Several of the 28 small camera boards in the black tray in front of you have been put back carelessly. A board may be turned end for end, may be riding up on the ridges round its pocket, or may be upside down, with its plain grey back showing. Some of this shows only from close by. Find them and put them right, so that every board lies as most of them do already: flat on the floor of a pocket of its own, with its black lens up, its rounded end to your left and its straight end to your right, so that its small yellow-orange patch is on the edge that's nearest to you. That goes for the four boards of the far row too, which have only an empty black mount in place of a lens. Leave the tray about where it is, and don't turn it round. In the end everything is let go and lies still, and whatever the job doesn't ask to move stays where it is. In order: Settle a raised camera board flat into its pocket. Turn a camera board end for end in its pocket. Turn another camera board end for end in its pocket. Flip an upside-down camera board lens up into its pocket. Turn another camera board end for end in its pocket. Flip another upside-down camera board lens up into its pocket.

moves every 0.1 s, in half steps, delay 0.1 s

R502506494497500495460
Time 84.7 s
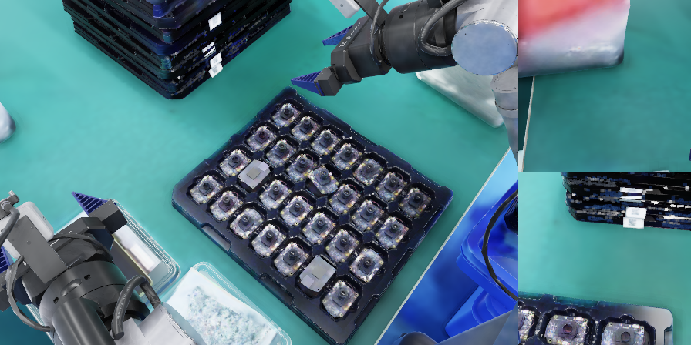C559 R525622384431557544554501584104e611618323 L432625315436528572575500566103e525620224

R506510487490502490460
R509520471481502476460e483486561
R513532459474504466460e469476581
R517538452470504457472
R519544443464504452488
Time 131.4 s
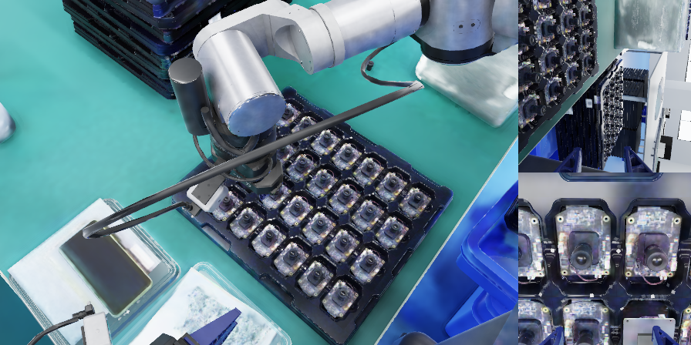C559 R501656345499600499423500564053e561570355 L499629284561530573519405524027e473553202

R508500569
R505500541
R500500516
R499500507
hold
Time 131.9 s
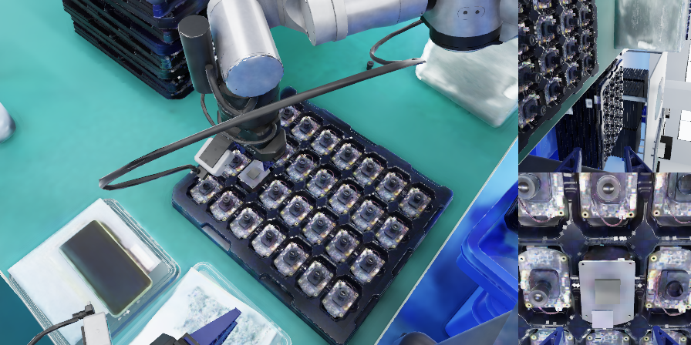C559 R503656355499600499424500565053e563570358 L499629284561530573519405524027e473553202

hold
R500512500502498501500
R500522500
R503534497502498501500
R500540497502500504500
R504540498
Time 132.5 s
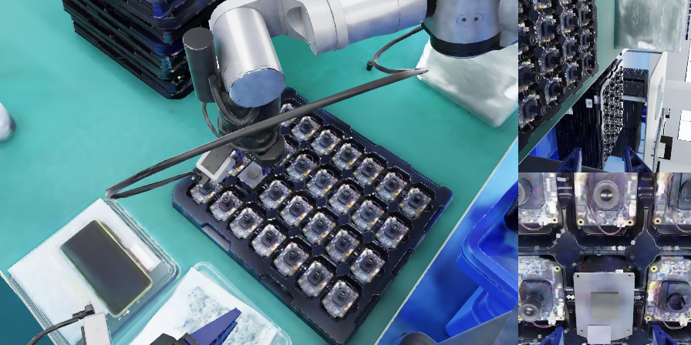C559 R502662355497600501424497564053e564572358 L499629284561530573519405524027e473553202

R504536498
R502524501
R502512501
R500506500501500498460
R500504500500498500460
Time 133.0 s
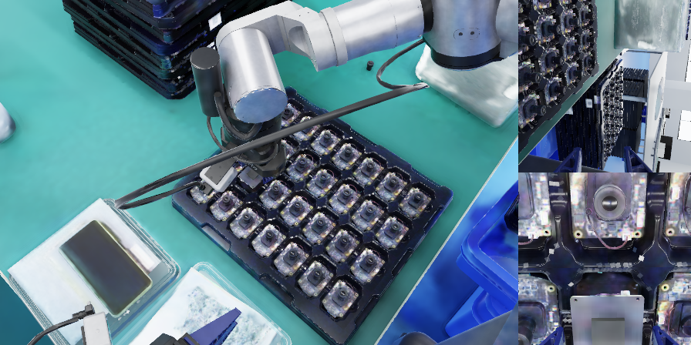C559 R502667354497600500424497565046e564575356 L499629284561530573519405524027e473553202

R502502501500498500461
R502500501500500500462
R502500501500500500462
hold
R502490501
R500478500
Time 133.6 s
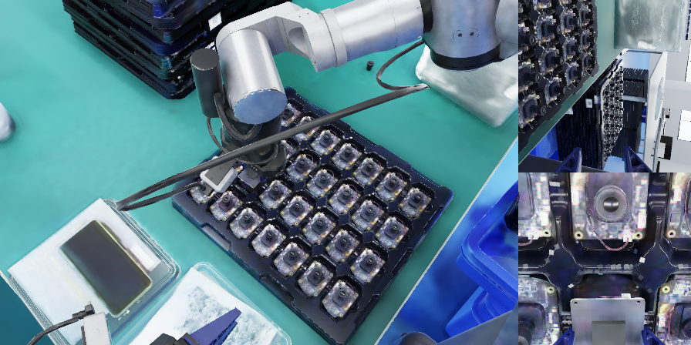C559 R503666354497600500423497564039e564574357 L499629284561530573519405524027e473554202

R498456499500506500490
R498440496500510500490
R505450488497530503490 Le505506488
R512464479493552505490 Le505508488
R525478469490574502490
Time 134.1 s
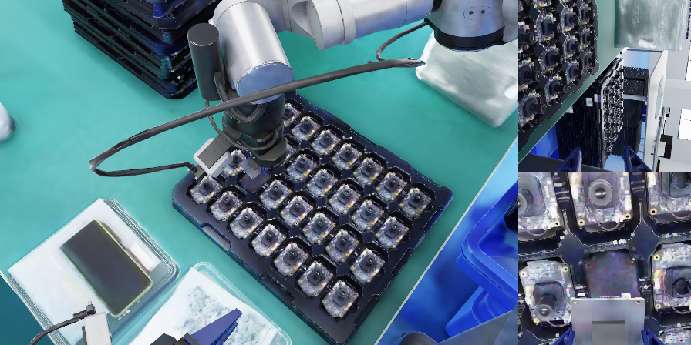C559 R504655352496600499442498581039e567571361 L499629284562530573519405523027e473554201

R529486465489590504490
R532488461486596501490e543532517
R532486461484598500490e545538514
R529486459483598502490
R532488461483598499490
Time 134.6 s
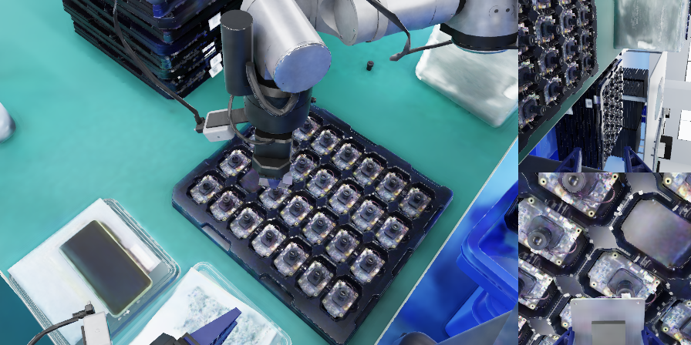C559 R513652343491599493531510595039e577577365 L499629284562530573519405523027e473554201

R533488463481598498490
R532486461480596496490
R532486461479596493490 L505502507
R532486461478596492490 L511504515
R532486461478596492490e558542493 L535512539
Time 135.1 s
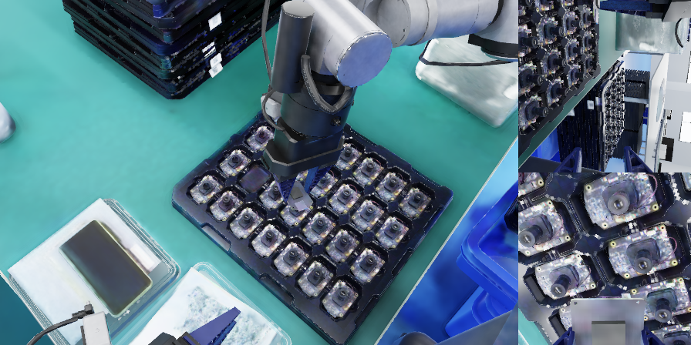C559 R521649334487598486592517535039e589583368 L499629285561531573520405524027e473555202

R532486461476596491490e558546486 L551520560
R532486459475592490490 L570526581
R532488464476588488490 L579532596503504500500
R526490472480566489490 L575526588
R519492480485546493490 L563522575
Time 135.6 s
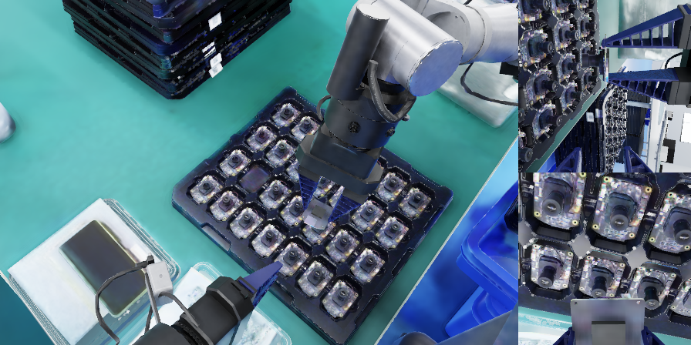C559 R530646324482596478583503445039e603593365 L516638306562531572520405524027e471565212

R508494491493526496490 L542514550
R504498495498508499490 L526506532
L510502513
Re499492507 L503498505
Re499492507
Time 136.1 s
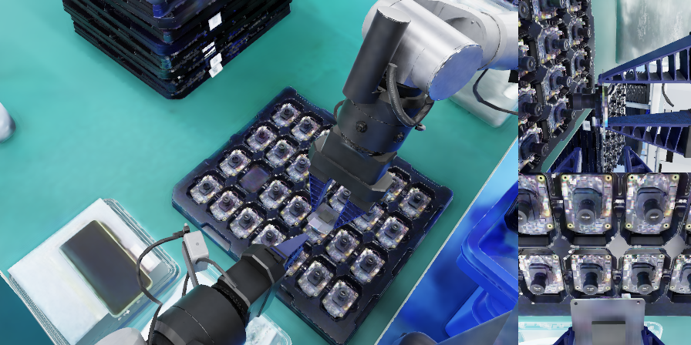C559 R531646322481595477576500435039e606594364 L522640313562531572520405523027e471570219

hold
hold
hold
L505500507
L510502510
L519508521
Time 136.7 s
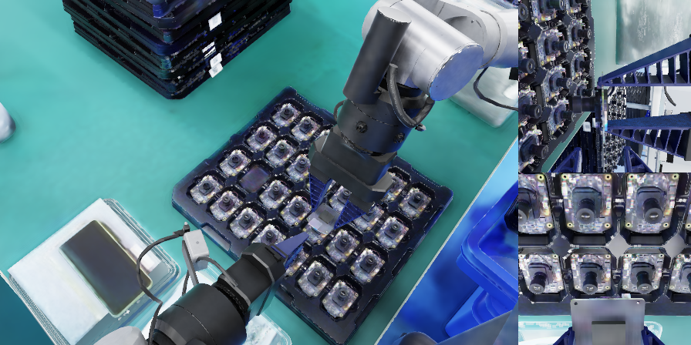C559 R531646322481595477576500435039e606594364 L522640314562531572520405523027e471571220

L525512529
L525510529
L521510525
L514506514
L508504506
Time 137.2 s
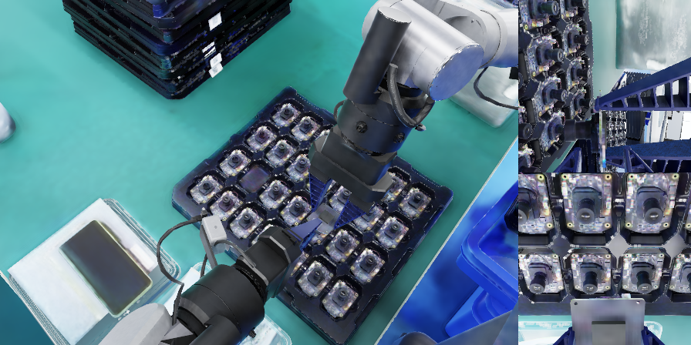C559 R531646322481595477576500435039e606594364 L527643320562530572520405523027e472575224

L503502503498498499473
L503502500498498499473
L504500498501500498486
hold
hold
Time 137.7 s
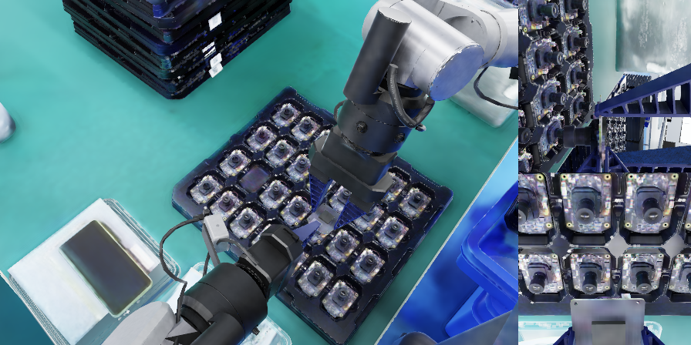C559 R531646322481595477576500435039e606594364 L528643321561530573520405523004e472575224

hold
R500500500500500500514
R500500500500500500514
R500500500500500500511
hold
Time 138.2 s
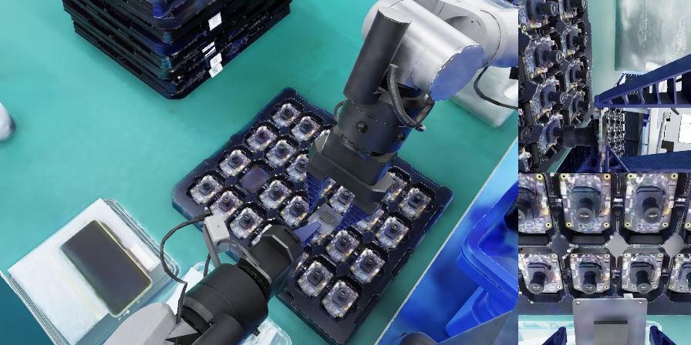C559 R531646322481595477576500435050e606593364 L528643320562530573519405523004e472576224

hold
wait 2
R500490503
R503480505
R508460509
R513446513
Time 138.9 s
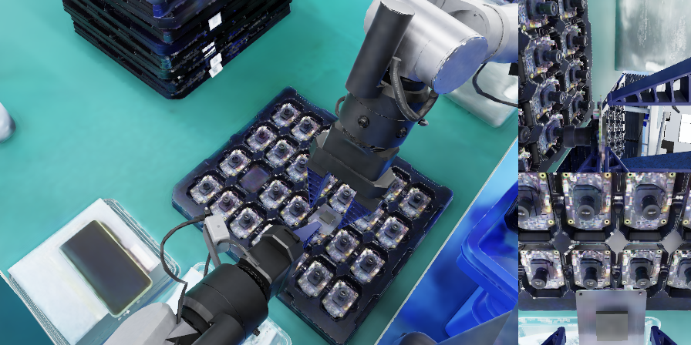C559 R532641323481595477576499435051e606591366 L528643320562530573519405523004e473576224

R507452514 L500500500510506513497
R504464511e502462525 L500500500522512526497
R503482505e505464522 L500498500538518545497
R502496504 L500500500550524559497
R503502497500500500479 L500498500558528568497
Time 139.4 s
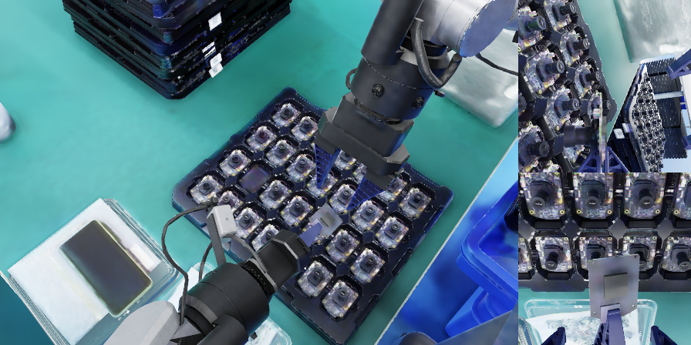C559 R533634326480595477576500435051e606585370 L528643320562531572551414492004e473577222

R501500498500500500479 L499498502564530573497
R501500498500500500488 L500498500564530573497
Re502484510 L498498499562530572497
Re502482510 L498496499562530572497
L499498502564530573497
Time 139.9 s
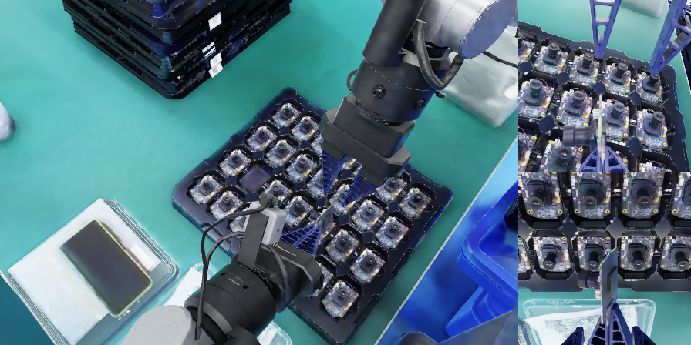C559 R533634325480595477576500435030e607584371 L528644320562531572578488438004e477582215

L500498500564530573497
L502498501565530572497
L502496501565532572497
L500498500564530573497
L497500500562528572497
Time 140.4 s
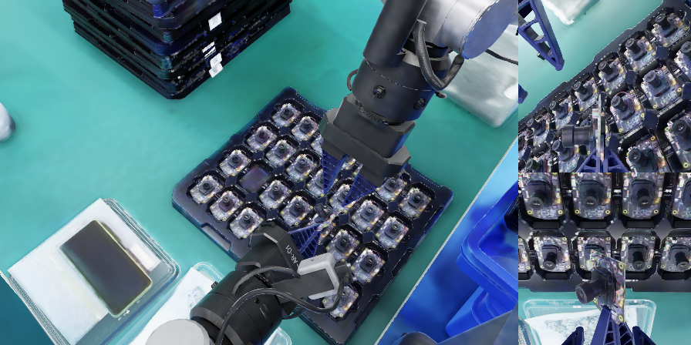C559 R533634325480595477576500435030e607583371 L528644320562531572532574440004e483590209

L500498500559530570497
L499498502548524555497
L496500502540518543497
Re501490506 L497500500524508525497
Re501490506 L497500500508502509497
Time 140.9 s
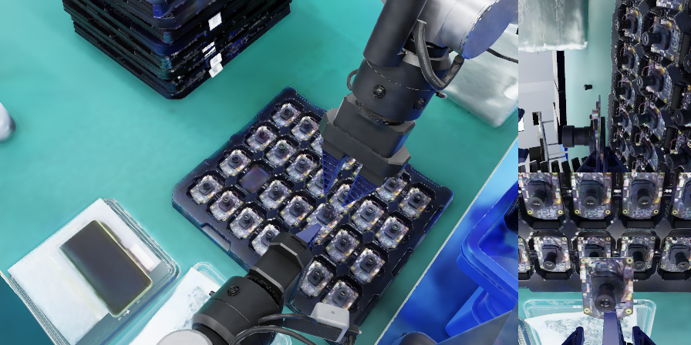C559 R533634325480595477576500435030e607582372 L529644319562531572482595475004e488595206

Le493494502
hold
hold
hold
hold
